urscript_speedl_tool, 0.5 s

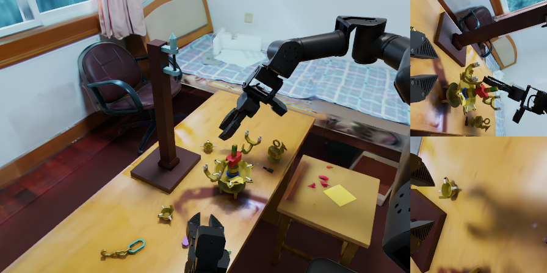R 64 650 867, -55 83 1, -7 -3 -100, 55. L -1 599 445, -3 30 95, 98 20 -3, 25. Camera 760, 0 61 79, 100 0 0

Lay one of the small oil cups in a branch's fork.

speedl(in_tool([0.003, -0.020, 0.046, -0.02, -0.16, -0.11]), a=5) # right
rq_move(127) # right
speedl(in_tool([-0.009, -0.012, -0.018, -0.16, -0.07, 0.04]), a=5) # left
rq_move(193) # left
